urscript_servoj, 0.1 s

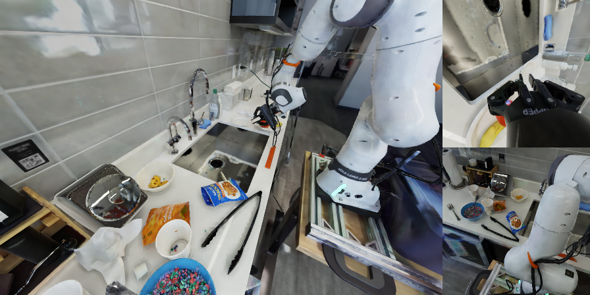R joints 2 22 -35 -137 135 150 -54, 476 -301 78, 69 -16 -71, 69 -16 71, 24. Camera 272 607 524, 34 -72 -61, -88 -47 5
servoj([0.0435, 0.3769, -0.6090, -2.3976, 2.3563, 2.6175, -0.9365])
rq_move(187)

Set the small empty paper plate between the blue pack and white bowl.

servoj([0.0488, 0.4892, -0.6111, -2.3338, 2.5816, 2.6112, -0.9824])
rq_move(185)
